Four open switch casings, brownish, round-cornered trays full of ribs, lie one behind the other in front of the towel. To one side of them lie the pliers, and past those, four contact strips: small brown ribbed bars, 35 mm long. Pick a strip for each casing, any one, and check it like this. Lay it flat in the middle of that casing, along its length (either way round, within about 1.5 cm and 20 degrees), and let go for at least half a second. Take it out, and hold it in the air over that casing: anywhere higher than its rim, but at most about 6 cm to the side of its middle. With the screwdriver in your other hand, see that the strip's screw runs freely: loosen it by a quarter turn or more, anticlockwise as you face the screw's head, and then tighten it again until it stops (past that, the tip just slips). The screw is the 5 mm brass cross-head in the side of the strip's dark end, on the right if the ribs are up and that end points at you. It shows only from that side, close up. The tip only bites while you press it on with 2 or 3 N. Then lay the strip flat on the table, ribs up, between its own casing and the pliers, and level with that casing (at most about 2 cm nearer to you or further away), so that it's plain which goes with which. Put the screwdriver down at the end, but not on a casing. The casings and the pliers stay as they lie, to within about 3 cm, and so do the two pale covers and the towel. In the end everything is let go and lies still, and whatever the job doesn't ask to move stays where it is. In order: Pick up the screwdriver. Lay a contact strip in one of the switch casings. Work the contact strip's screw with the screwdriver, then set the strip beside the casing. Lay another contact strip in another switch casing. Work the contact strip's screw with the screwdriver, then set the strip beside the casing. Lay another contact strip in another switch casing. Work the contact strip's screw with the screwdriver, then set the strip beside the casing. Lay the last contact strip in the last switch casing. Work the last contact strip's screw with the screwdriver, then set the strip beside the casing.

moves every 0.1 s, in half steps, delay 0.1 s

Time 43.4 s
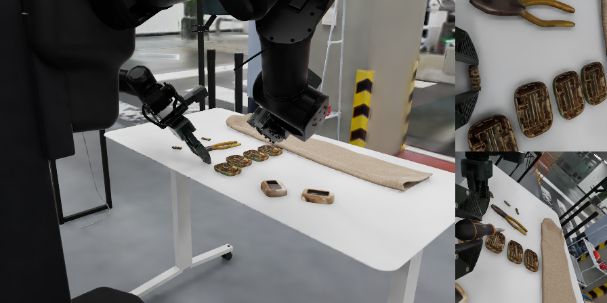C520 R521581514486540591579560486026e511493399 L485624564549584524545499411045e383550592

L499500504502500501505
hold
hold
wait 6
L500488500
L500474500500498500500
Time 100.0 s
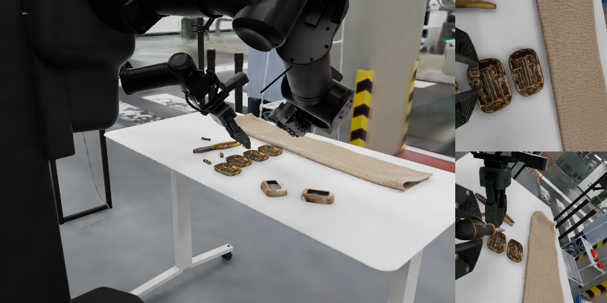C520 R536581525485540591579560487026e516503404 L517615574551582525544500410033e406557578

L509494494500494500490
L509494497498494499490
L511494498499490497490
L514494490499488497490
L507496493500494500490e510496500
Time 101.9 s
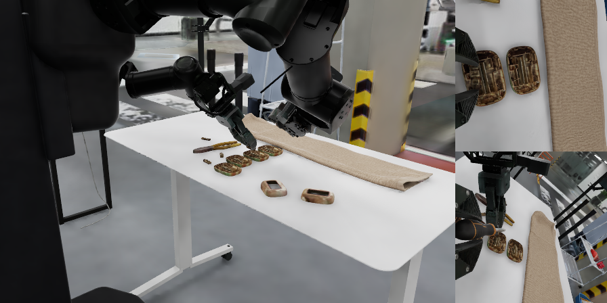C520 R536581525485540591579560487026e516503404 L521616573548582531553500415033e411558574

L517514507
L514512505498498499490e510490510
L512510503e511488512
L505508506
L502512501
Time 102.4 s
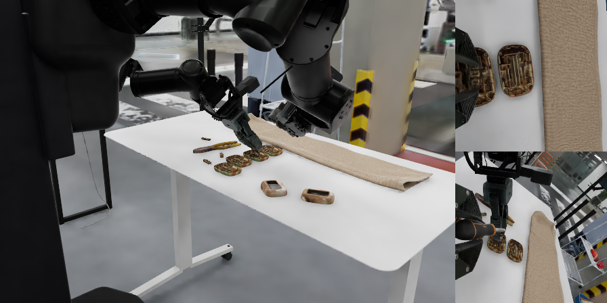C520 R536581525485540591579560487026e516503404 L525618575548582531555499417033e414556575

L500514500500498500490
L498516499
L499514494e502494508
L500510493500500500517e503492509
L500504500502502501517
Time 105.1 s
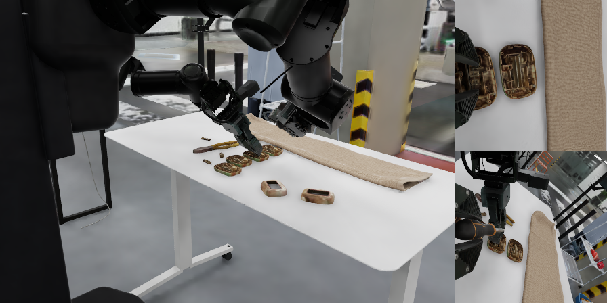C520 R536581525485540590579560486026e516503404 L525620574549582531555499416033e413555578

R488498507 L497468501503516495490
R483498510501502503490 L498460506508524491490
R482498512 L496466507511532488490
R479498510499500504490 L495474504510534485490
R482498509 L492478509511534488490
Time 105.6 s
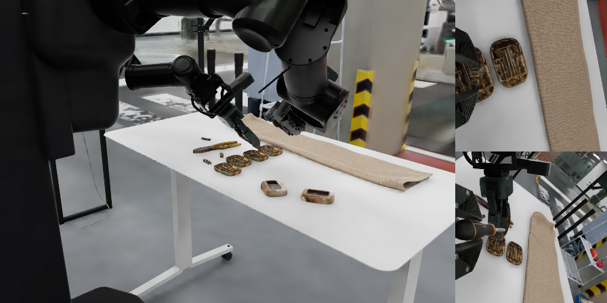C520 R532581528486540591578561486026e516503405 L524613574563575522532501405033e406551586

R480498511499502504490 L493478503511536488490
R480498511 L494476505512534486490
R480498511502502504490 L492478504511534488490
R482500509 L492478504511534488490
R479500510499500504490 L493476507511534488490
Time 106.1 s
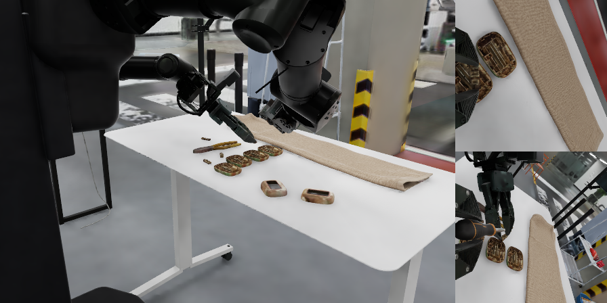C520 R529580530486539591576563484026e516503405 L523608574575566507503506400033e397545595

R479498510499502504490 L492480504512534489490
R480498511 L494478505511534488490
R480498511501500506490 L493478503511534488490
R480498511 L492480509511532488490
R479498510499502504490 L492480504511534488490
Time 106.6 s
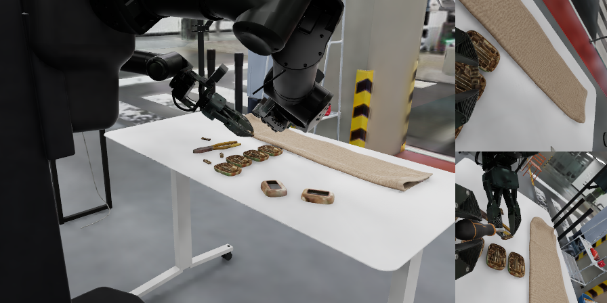C520 R525580533486538591574565484026e516504405 L521602573581557486472516405033e390538601

R479498510 L492482509511532488490
R479498510499502504490 L492480509511532488490e481490506
R482500509 L492482509511534488490e486494503
R480500511502500504490 L493480510509532487490
R480498511501502506490 L493482510511532488490
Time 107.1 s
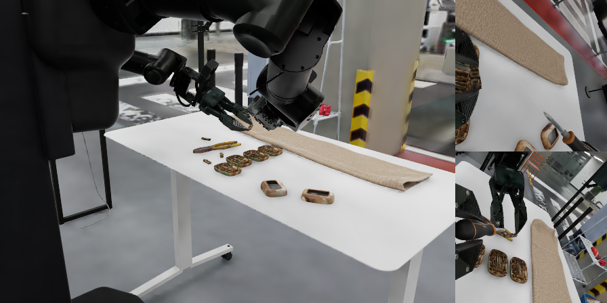C520 R520579536487538592572567482026e517505406 L518596573579549462444530423033e387535604

R479498510 L493482510511532488490
R479498510 L493482510511532488490
R480500511501500503490 L496482507511532488490
R480498511501502506490 L497480505511534488490
R479498510 L497480505511534488490
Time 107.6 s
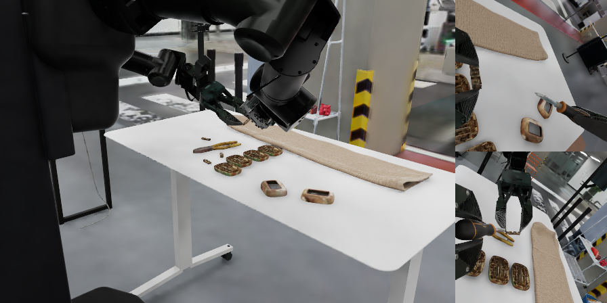C520 R517579538488538592570569481026e517507406 L516592573570545444428542444033e391534604

R480500508 L497480508509532487490
R479500513499500504490 L500480507509532487490
R482502516 L500480510511532488490
R483504525501502503490 L504484508507520490490
R490508529 L506490509503508495490e524508490
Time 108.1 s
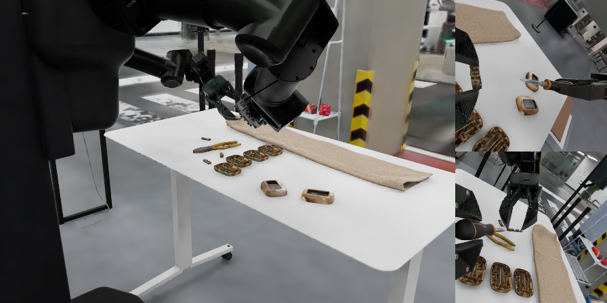C520 R513579543488537592568571480026e518510408 L514588574556543430421553470033e402535602

R489508527 L501494503504506498490
R495508521 L503492499502506497490
R497504515 L501496498
R498504513 L503494502
R498506513 L503494502
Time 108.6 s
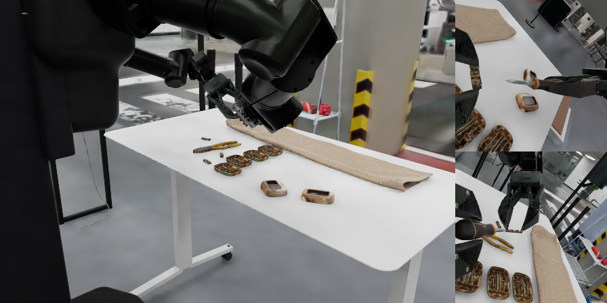C520 R512581548488537592568571480026e519515412 L514588574554544428420554473033e405535601

R498506513501500503490 L503494502
R498504513 L503494502
R498502511 L503496499
R498500506
hold
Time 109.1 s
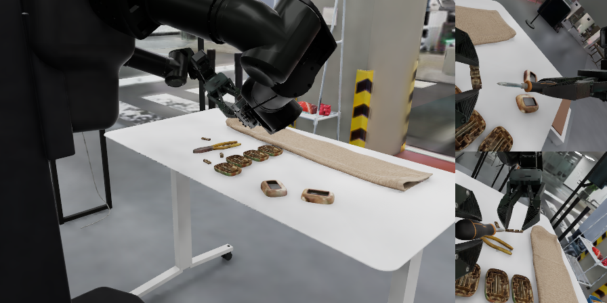C520 R511582550488537592567572480026e519518414 L514587574554544428420555473033e405535601

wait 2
R499504502
R496508502
R496508507
R495508511
R496506509
R497504505
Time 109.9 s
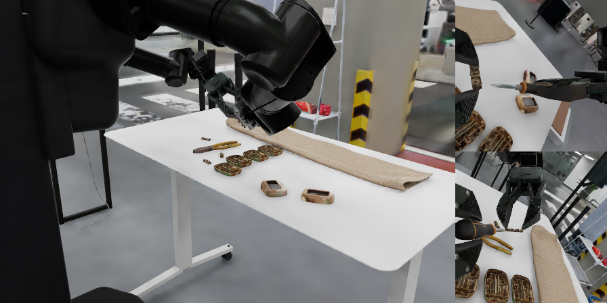C520 R511583552488537592567572480026e520519415 L514587574554544428421555473033e405535601

hold
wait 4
R499502502
R498504506
R498504511
R498504511
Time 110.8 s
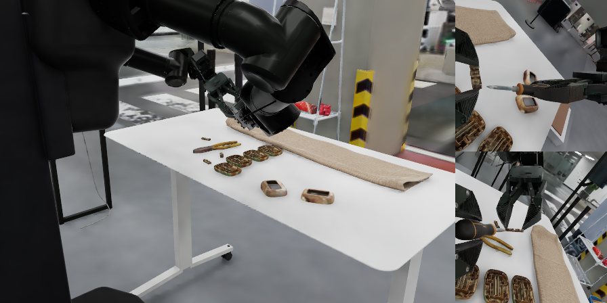C520 R510584553488537592567572480026e520520416 L514587574554544428421555473033e405535601

R499504509
R500502510
R499502512
R502502508501494484490
R501500506504488469490 L501496496
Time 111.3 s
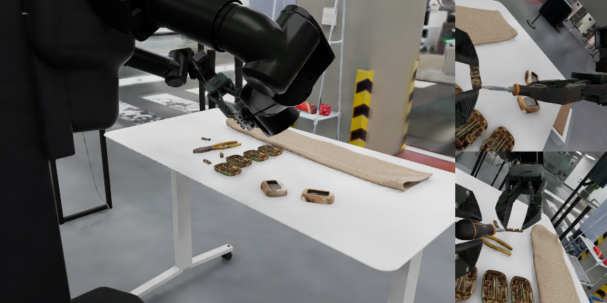C520 R511585555488538592573566483026e520522418 L514588575554545429420554473033e405535601

R502500504505486465490 L499496494
R502500501504486466490 L500496493
R502500501504486466490 L500496493
R502500501505486465490 L500496493
R502500501505488465490 L500496493
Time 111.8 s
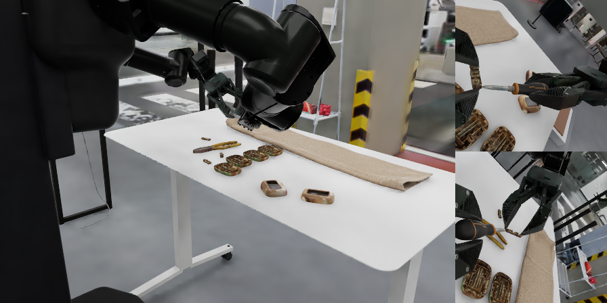C520 R512586555489538592591541494026e521522418 L514588575554545429420554473033e405535601

R502500501504488466490 L500496493
R502498501504486466490 L500496493
R502498501504486466490 L500496493
R502498501505486467490 L500496493
R500498500505486465490 L500496493
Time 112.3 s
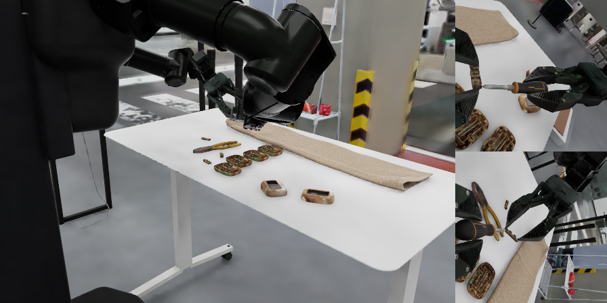C520 R513586555490539592599510507026e521521418 L514588575554545429420554473033e405535601

R499498502505486465490 L502496494
R499496502504486466490 L502496494
R502496501504486466490 L503496492
R502496501504486466490 L503496492
R499496502504486466490 L503496492
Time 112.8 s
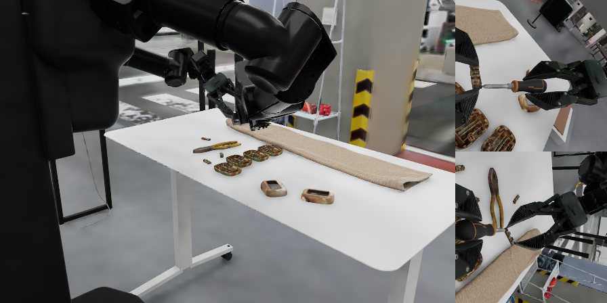C520 R514586555491539592595477519026e521521419 L514588575554545429420554473033e405535601

R499496502504486466490 L503496492
R499496502505486467490 L503496492
R499496502506486466490 L503496492
R497496501505486465490 L503496492
R497496501504486466490 L503496492
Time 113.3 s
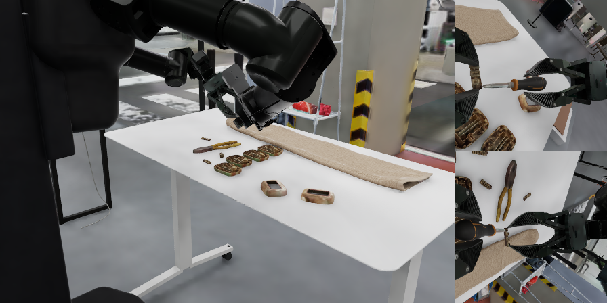C520 R515585556493538592579446528026e522520419 L514588575554545429420554473033e405535601

R497496501504486466490 L502496494
R497496501504486466490 L502496494
R496496502504486466490 L502496494
R496496502504486466490 L502496494
R494498501502490482490 L502496494
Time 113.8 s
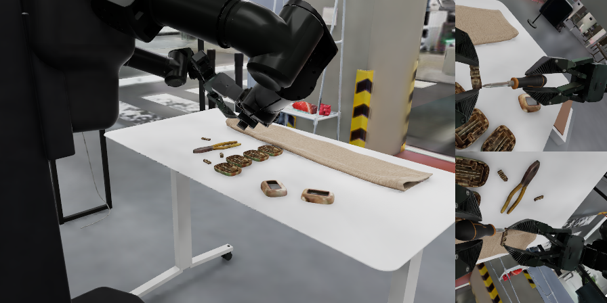C520 R516584556494537593553422534026e522520419 L514588575554545429420554473033e405535601

R494500498 L503496492
R494500498 L502496494
R493500500 L502496494
R493500500 L502496494
R494500498 L502498494
R496500499 L502498494
R494500501 L502498494
R494500501 L502496494
R494500498 L502496494
R493500500 L502498494
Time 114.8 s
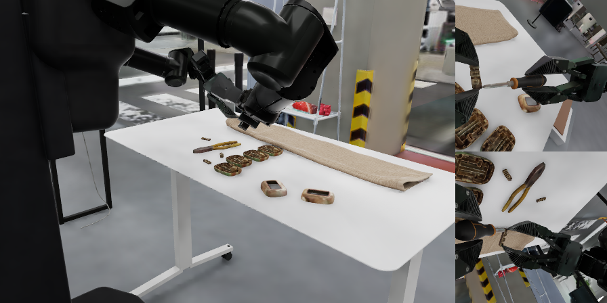C520 R516584556493537593552422535026e522520419 L514588575554545429420554473033e405535601

R493500500 L501498496
R494500501 L501496496
R493500500499506516490 L501496496
R491502499496512531490 L501498496
R491502499496512538490 L501498496
R491502499496512538490 L502496494
R493502500497514537490 L501498496
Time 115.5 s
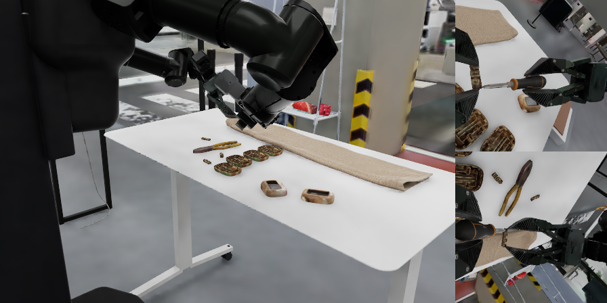C520 R515585556493538592575441530026e522520419 L514588575554545429420554473033e405535601

R491502499497514537490 L501498496
R491500499496512538490 L501498496
R493500500496512538490 L501498496
R492500502497514537490 L501498496
R492500502497514537490 L502498497
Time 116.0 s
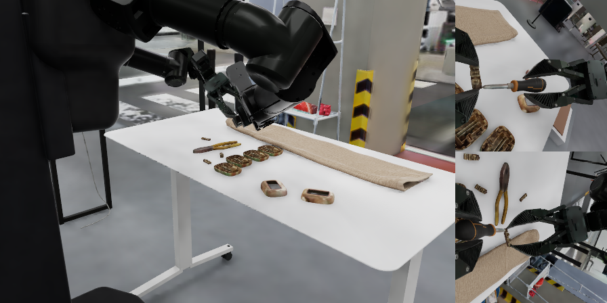C520 R514586555492538592594472520026e522521419 L514587575554545429420554473033e405535601

R492500502496514538490 L501498496
R492500502496512538490 L501498496
R492498502497512537490 L501498496
R493498503497514537490 L499498497
R493498503497514537490
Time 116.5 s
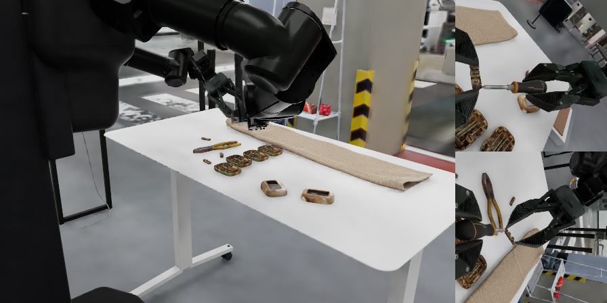C520 R513586555490539592600503509026e521521418 L514587575554544429420554473033e405535601

R493498503497514537490 L499498497
R493498503497514537490 L501498496
R493498503497514537490 L501498496
R496496502497514537490 L501498496
R496496502496514538490 L501498496
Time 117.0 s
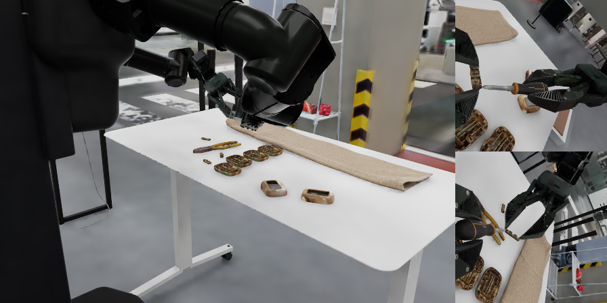C520 R511585555489538592592540495026e521522418 L514587575554544429420554473033e405535601

R496496502497514537490 L499498497
R496496502497514537490 L499498497
R496498502497514537490 L501498496
R498498503497514537490 L501498496
R498496503497514537490 L499498497
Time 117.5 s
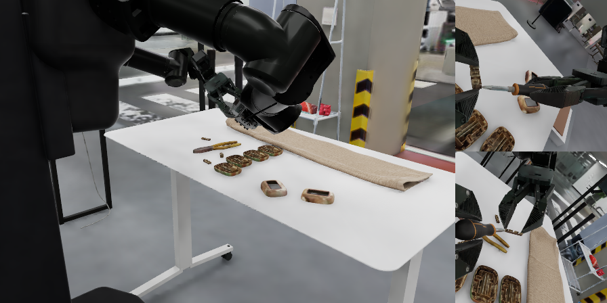C520 R510585555488537592571568482026e521522418 L514587575555544429420554473033e405535601

R498496503497514537490 L498498496
R499496502496514538490 L499498494
R499496502496514538490 L499498494
R501498503498508521490 L498498496
L498498496
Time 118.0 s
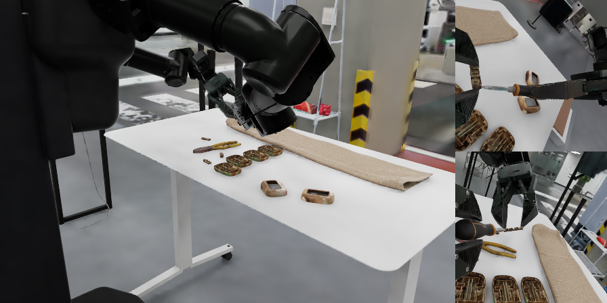C520 R510584556487536592549583474026e520521417 L514587575555544429420554473033e405535601

L498498496
L498498496
L498498496
L498498496
L498498496
L498498496
L498498496
L498498496
L498498496
L498498496
L498498496
R504490473 L498498496
R507480444 L498498496
R508488457 L499504502
R515500481498500496490 L497514515499492504490
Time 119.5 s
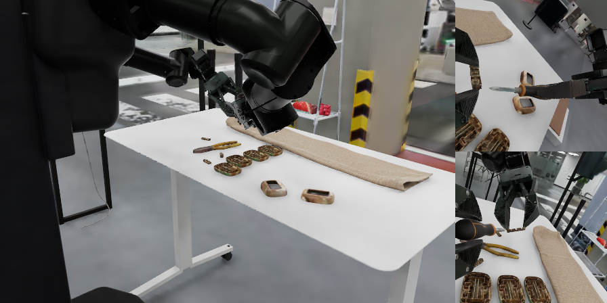C520 R511582549487536592549583474026e520518414 L515586573554543428421555474033e403535601

R514500493 L496518517499486509490
R530498491500498493490 L492526516497476515490
R541498489500496490490 L493532514495470518490
R547498488501496488490 L487536513494470520490
R547498488501498488490 L488534511494468520490
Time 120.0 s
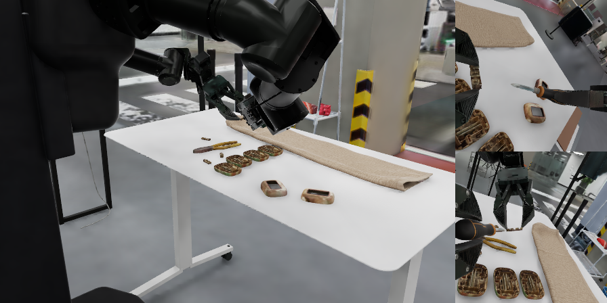C520 R517582547486537592555580476026e520515412 L515592577565548441424542451033e394534604

R545500487501498488490 L488534514494468520490
R545498487501496488490 L489534512494468520490
R548498487499496487490 L490534515494468520490
R549496488501496488490 L488532514494468520490
R547498488501496488490 L490534515494468520490
